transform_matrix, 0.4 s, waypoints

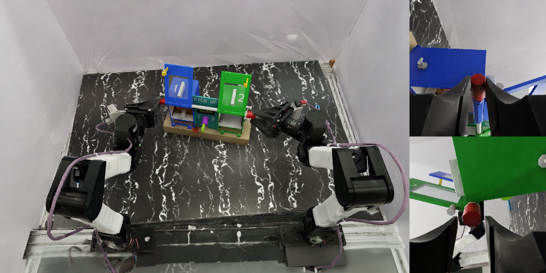R 348 -144 195, 66 74 -9, -17 3 -99, 38. L 423 197 197, 99 -14 -10, 10 -3 99, 18. Camera -184 18 967, 51 1 -86, -2 -100 -3
right matrix: 0.731 -0.166 0.662 0.348 -0.667 0.035 0.745 -0.144 -0.147 -0.986 -0.085 0.195; gripper: 0.038
left matrix: 0.137 0.097 0.986 0.423 0.990 -0.029 -0.135 0.197 0.015 0.995 -0.100 0.197; gripper: 0.018

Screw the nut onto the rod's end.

right matrix: 0.728 -0.139 0.671 0.353 -0.674 0.038 0.738 -0.144 -0.128 -0.990 -0.066 0.195; gripper: 0.035
left matrix: 0.153 0.084 0.985 0.420 0.988 -0.026 -0.151 0.194 0.012 0.996 -0.087 0.197; gripper: 0.004
